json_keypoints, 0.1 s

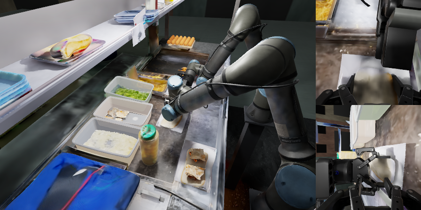R 487 -218 64, 11 93 -34, 1 -34 -94, 54. L 499 -184 -4, 1 -46 -89, -100 -3 0, 80. Camera 321 747 740, 25 -76 -60, -95 -31 0
{"right": {"points": [473.6, -330.1, 105.0, 486.2, -205.3, 99.1, 486.9, -230.8, 29.2]}, "left": {"points": [497.0, -127.9, 102.0, 448.6, -185.2, -4.3, 548.9, -181.8, -4.4]}}

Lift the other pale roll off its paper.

{"right": {"points": [473.4, -330.1, 104.8, 486.1, -205.3, 98.7, 486.9, -230.8, 29.1]}, "left": {"points": [497.3, -112.2, 123.9, 449.5, -180.3, 24.0, 549.6, -177.0, 24.1]}}
